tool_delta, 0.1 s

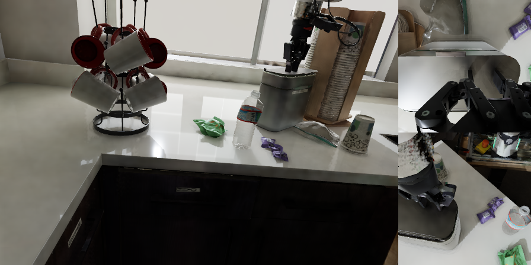R 359 148 969, 0 100 0, -76 0 -64, 40. Camera 385, 4 41 91, 99 -11 0

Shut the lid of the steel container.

R507503511500501499499
